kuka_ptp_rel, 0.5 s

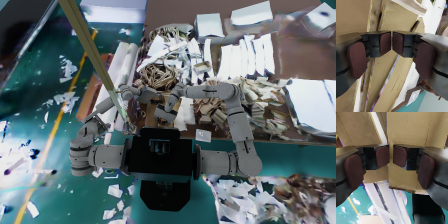R joints 11 102 137 69 -56 41 81, 401 57 46, 7 21 -98, -31 -93 -22, 12. L joints -128 -73 143 -94 -52 65 -74, 622 53 31, 22 -61 -76, 26 -71 65, 15. Camera -199 -45 1393, 46 3 -88, 6 -100 0

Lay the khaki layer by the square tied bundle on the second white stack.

R: PTP_REL {A1 -3.07, A2 -1.39, A3 3.86, A4 -1.60, A5 -3.35, A6 3.50, A7 -6.42}
R: GRIP(11.9)
